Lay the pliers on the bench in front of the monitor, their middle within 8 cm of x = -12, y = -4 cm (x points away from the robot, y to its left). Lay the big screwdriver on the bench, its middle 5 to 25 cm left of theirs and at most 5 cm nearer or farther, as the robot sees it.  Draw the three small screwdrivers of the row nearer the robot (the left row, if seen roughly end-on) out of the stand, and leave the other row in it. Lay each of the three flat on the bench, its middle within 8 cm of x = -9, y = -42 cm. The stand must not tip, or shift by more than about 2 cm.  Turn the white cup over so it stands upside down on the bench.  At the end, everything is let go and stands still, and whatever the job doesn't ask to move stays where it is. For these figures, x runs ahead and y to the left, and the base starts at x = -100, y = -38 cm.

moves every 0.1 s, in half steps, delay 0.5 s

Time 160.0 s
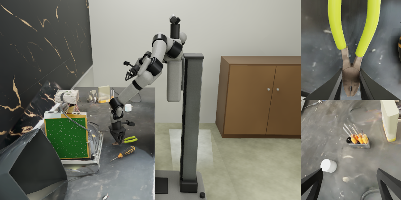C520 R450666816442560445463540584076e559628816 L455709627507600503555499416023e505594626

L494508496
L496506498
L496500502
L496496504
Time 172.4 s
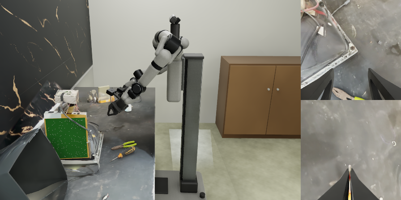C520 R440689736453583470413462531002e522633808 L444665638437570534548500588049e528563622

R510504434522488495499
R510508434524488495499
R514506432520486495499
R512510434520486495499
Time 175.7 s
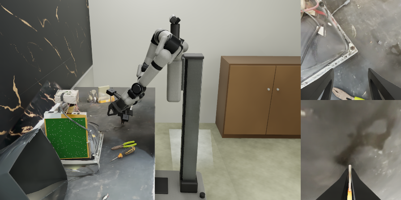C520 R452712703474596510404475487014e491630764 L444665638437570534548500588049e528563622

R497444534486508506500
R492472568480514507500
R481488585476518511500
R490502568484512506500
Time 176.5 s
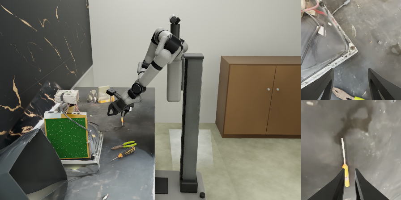C520 R451698710468595497405468497014e494629780 L444665638437570534548500588049e528563622

R498500564474514507500
R494496556480512507500
R504506564482512505500
R502500558472512505500
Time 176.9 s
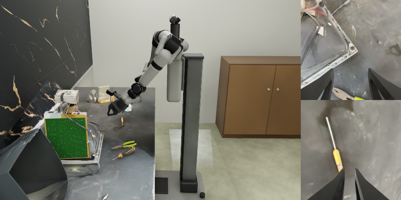C520 R449697720463592487407464507014e505632794 L444665638437570534548500588049e528563622

R496498558482512507500
R502506560482510505500
R502498556472512507500
R496498560482512507500e533470537
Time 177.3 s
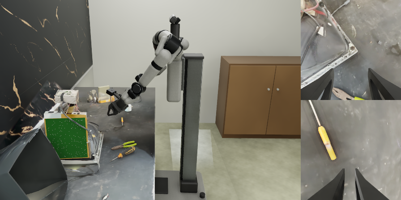C520 R447697731458588477410462520014e518633806 L444665638437570534548500588049e528563622

R504502556482510505500e525464535
R496496560474512507500
R490496564484512508500
R502504558482512505500
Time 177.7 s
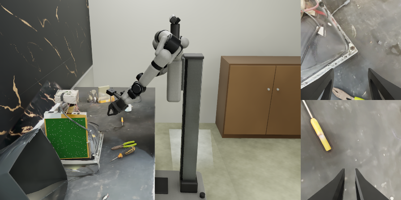C520 R445696742451580465414462534014e530632813 L444665638437570534548500588049e528563622

R500500562472514507500
R494502564482512507500e507466522
R498502560482512505500e503468520
R492492562474514507500
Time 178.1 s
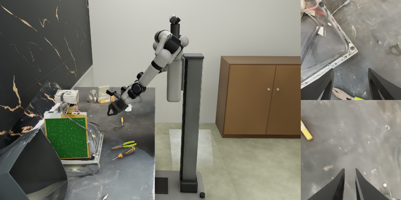C520 R443694754444571458419463546014e536627820 L444665638437570534548500588049e528563622

R486494564484512508500
R494502562482512507500
R492492562472514509500
R490498562482514505500
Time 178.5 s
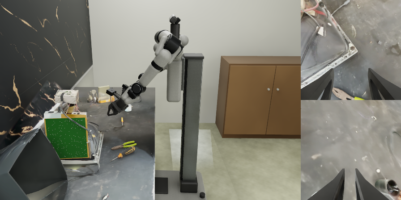C520 R443694764437560450425470558014e540622824 L444665638437570534548500588049e528563622

R494496558482512505500
R490488560472512509500
R490496564480512507500
R492496556480512507500
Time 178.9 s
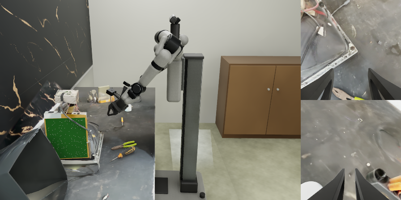C520 R440693775430549448431474568014e541620825 L444665638437570534548500588049e528563622

R488488560472514511500
R488492562480514507500
R487494548480512507500
R483486545480510509500
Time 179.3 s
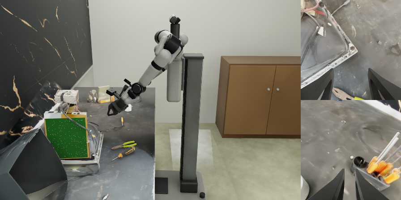C520 R439692788424538447438482576014e543621825 L444665638437570534548500588049e528563622

R482490553482512509500
R485486530488508506500
R476490515492506504500
R474494505496504504500
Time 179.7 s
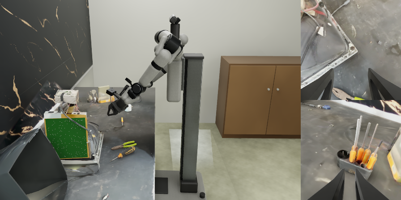C520 R437692798419525448444493583014e544626822 L444665638437570534548500588049e528563622

R472496505496504504500
R478500501
R484504499496502500500
R484502499
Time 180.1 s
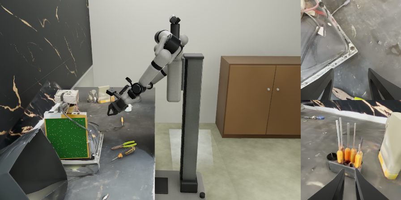C520 R435692805415518450449499586014e543630819 L444665638437570534548500588049e528563622

R484502499496502500500
R486502500
R490502500
R496500500
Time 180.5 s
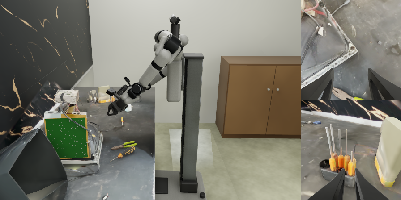C520 R430691805414515451451499587014e541633816 L444665638437570534548500588049e528563622

hold
hold
hold
R490504492
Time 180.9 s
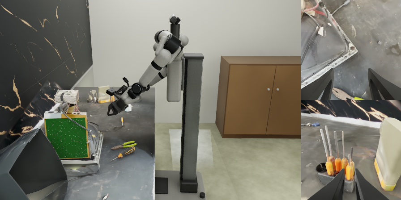C520 R428692805413514452451500587014e539634815 L444665638437570534548500588049e528563622

R478504487
R480500491
R482496495
R484500495500500500500
R484502493
R484498493
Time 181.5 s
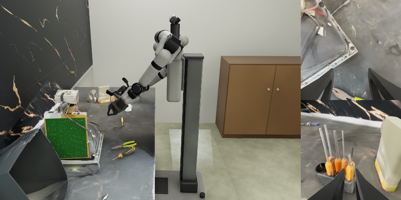C520 R427693804414514451451501587014e538635814 L444665638437570534548500588049e528563622

R484498493
R490498494
R496494498
R500490502
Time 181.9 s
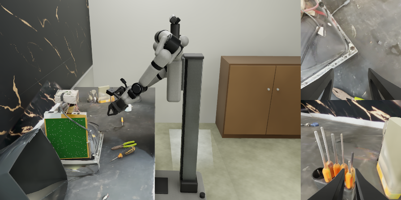C520 R424693802414514451451501587014e535636812 L444665638437570534548500588049e528563622

R498490500
R500496502
R500500504
R500498504
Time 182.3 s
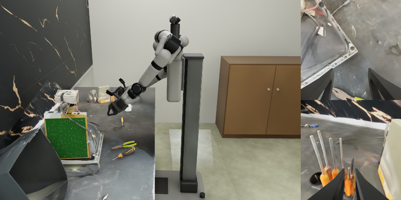C520 R421693801414514451451501587014e534637811 L444665638437570534548500588049e528563622

R500498504
R500498504
hold
hold
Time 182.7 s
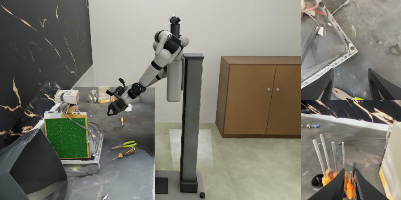C520 R421692800414514450450501587014e534637812 L444665638437570534548500588049e528563622

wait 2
R500498500500500500486
R500496500500500500486
R500494500
R500490500
R500484502
R500480502
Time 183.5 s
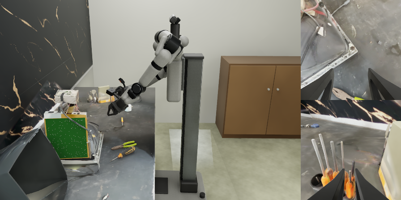C520 R421692801414514451450501587009e534636812 L444665638437570534548500588049e528563622

R500474502
R500468502
R500452504
R500440506
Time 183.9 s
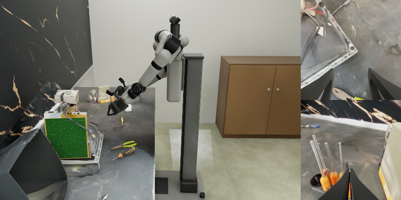C520 R421691800414514451450501587002e535635813 L444665638437570534548500588049e528563622

R516438507512494498499
R530446505520490493499
R537476481530486489499
R537500453534484489499
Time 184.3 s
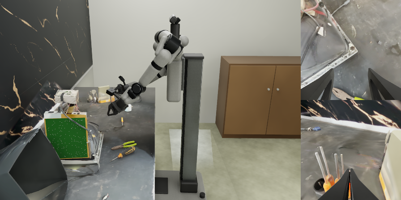C520 R422685800414514450450502587002e537631817 L444665638437570534548500588049e528563622

R528514435532484489499
R518518431530486489499
R510514444524488493499
R504504442524488495499
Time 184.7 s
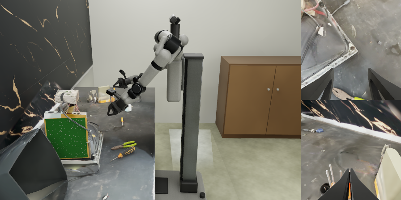C520 R425675800416520449447496585002e540621825 L444665638437570534548500588049e528563622

R504508438526488493499
R506504438520488495499
R502504442522488497499
R502508438526488495499
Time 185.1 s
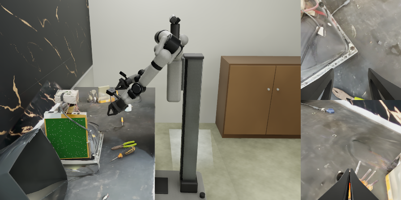C520 R431679786425539447437483576002e538613829 L444665638437570534548500588049e528563622

R502502438520488495499
R500498438520488497499
R502506436524488495499
R504502434518488493499
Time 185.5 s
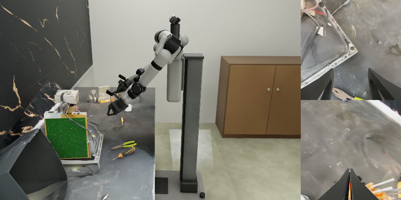C520 R433683776432553449430474566002e537615828 L444665638437570534548500588049e528563622

R498500436520488495499
R498502434526486495499
R500500434518488495499e455514473
R496496436518488495499e447508472
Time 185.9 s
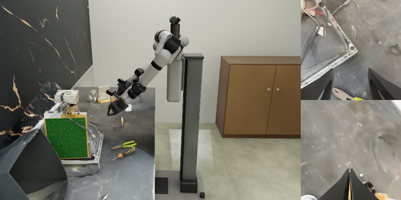C520 R435687763439565455424467556002e534619825 L444665638437570534548500588049e528563622

R492502442526488495499
R494502440522488495499
R496498434520488497499
R496506436526488495499
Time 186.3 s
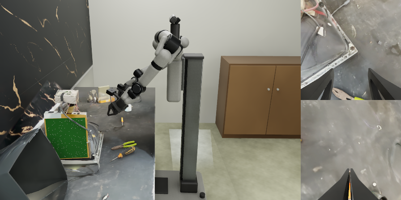C520 R438689752447574459418465545002e529624820 L444665638437570534548500588049e528563622

R500504436520488493499
R494498434520488495499
R496504434524486495499
R500504436520488495499
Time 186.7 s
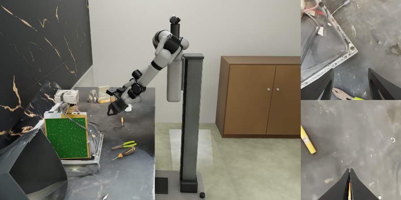C520 R439692739454583470413462531002e517627812 L444665638437570534548500588049e528563622

R498498432520488495499
R498504432526486493499
R498502432520486495499
R494502432520488497499
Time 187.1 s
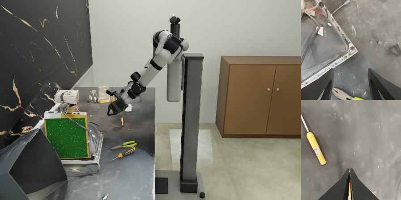C520 R442696727462590481408464517002e505628801 L444665638437570534548500588049e528563622

R498512438524488495499
R502514446520488493499
R497512460512492498499
R493518480508494500499
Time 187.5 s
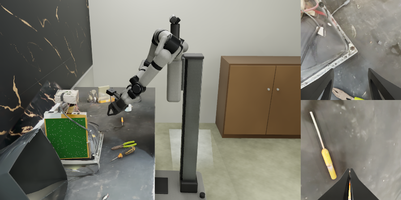C520 R443699715468594492405468503002e494627786 L444665638437570534548500588049e528563622

R498526492508494498499
R504522492506496496499
R502514488504496498499
R501510484502494498499
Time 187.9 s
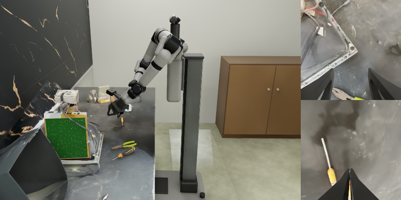C520 R444703706471596503404471493002e488625773 L444665638437570534548500588049e528563622

R502512490504496498499
R502514492
R502512490504496498499
R502508490
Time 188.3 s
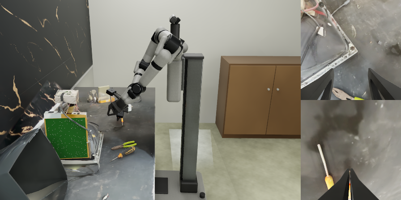C520 R443708706472596508404473490002e487625767 L444665638437570534548500588049e528563622

R500500492
R500496492
R500498496
R500498496
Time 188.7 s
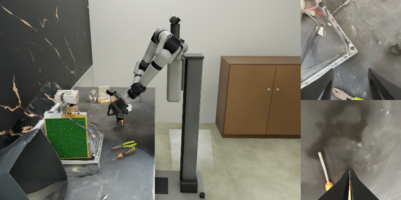C520 R444711705473596510404474489002e487625764 L444665638437570534548500588049e528563622

R500498496
R500498496
hold
hold
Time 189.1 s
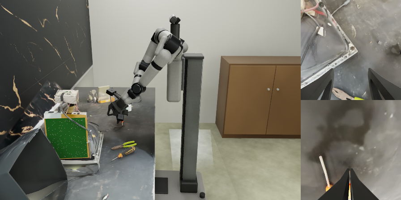C520 R444711705473596511404475488002e487625763 L444665638437570534548500588049e528563622

hold
hold
R500498500500500500514
R500498500500500500514
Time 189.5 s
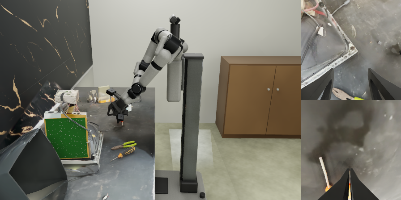C520 R444711704473596510404475487002e487625763 L444665638437570534548500588049e528563622

R500496500500500500512
hold
R504472500
R506450498
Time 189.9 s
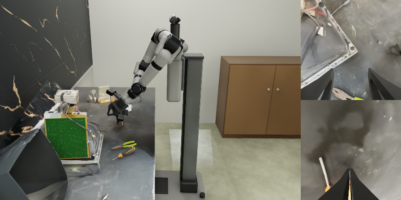C520 R444711704473596510404475487003e487625763 L444665638437570534548500588049e528563622

R500436514492504504500
R497438534486508506500
R494464570480516509500
R487482588474520511500
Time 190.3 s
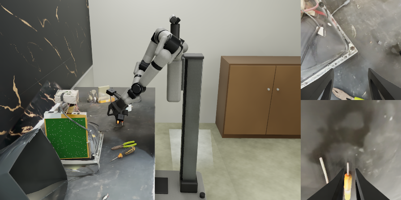C520 R444711704474596510404475487015e487625764 L444665638437570534548500588049e528563622

R496498562484512504500
R504504560484510504500
R494488558472514511500
R494492554480514507500
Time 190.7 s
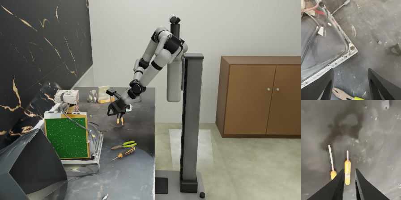C520 R446699704471596502405471490015e487623772 L444665638437570534548500588049e528563622

R502506568484514503500
R500492560472514507500
R494490554482512509500
R502502564484512505500
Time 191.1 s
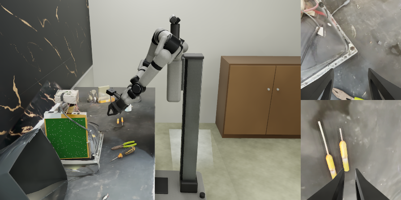C520 R443695716463592486407464506015e497627790 L444665638437570534548500588049e528563622

R502492558472514507500
R494490556482512509500
R504502562484512505500
R504492558472512507500
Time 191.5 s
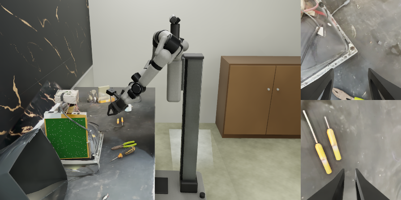C520 R442695729458588478410462519015e509630803 L444665638437570534548500588049e528563622

R496490556484512509500e535472537
R504498558484512505500e529466537
R500488556472514507500
R492490560484512509500
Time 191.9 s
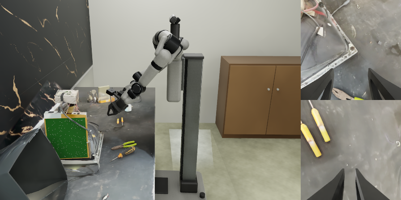C520 R443694736454582466412463531015e520629812 L444665638437570534548500588049e528563622

R502498556484510507500
R502490558472514507500
R496494558486512506500
R498496558484512507500
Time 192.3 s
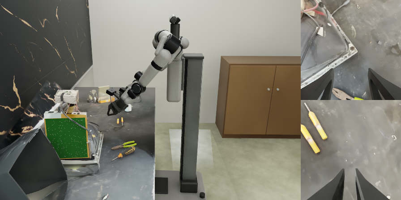C520 R440691747445571457418464546015e528625819 L444665638437570534548500588049e528563622

R496486560472514509500e511466520
R494494560484512507500e503468516
R494494560486512506500
R490480560472516511500
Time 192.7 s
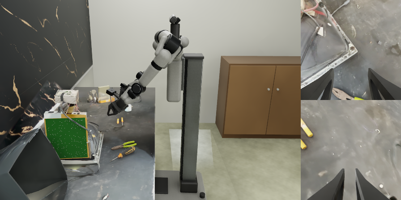C520 R440691759439563453424467555015e533620824 L444665638437570534548500588049e528563622

R494492556484512507500
R498498558484512505500
R492482562472514509500
R492490554482512507500
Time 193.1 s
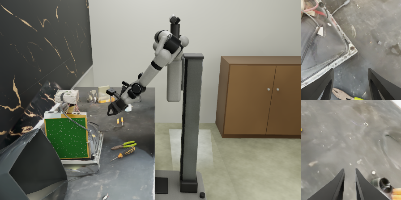C520 R440689766432551447429474566015e535615827 L444665638437570534548500588049e528563622

R498494552484510505500
R494482556474512509500
R492490554482512507500
R491492540482510505500
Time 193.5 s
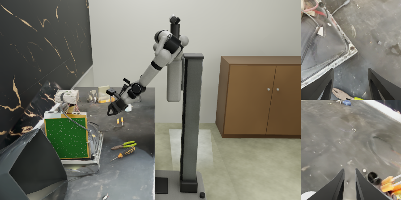C520 R439687776426539446436481574015e537614828 L444665638437570534548500588049e528563622

R489486536478510507500
R486488548482512507500
R491492526490506504500
R482494509494504504500
